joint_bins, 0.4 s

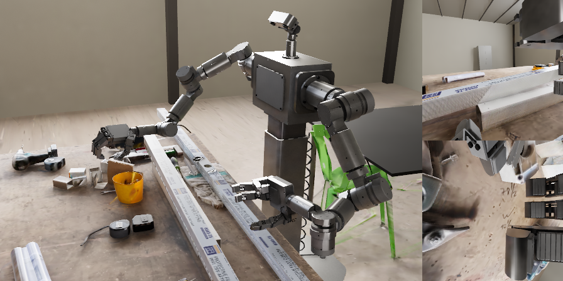R joints -30 75 -16 -37 -74 44 147, 692 -362 53, 31 -3 -95, -92 22 -31, 39, tips -59 -67 136, -68 -113 134, -44 -131 133, -6 -90 64. L joints -78 -54 -130 80 -120 -124 -7, 367 427 130, 93 1 -36, 13 -94 32, 129, tips -62 47 146, -94 191 126, -74 219 119, -11 105 32. Camera 943 1678 861, -32 -88 -34, -94 34 0

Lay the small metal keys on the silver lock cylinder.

128 134 128 141 123 125 137 85 128 128 128 128 128 128 128 128 128 128 128 128 128 128 128 128 128 128 128 255 128 128 128 128 128 128 128 128 128 128 128 128
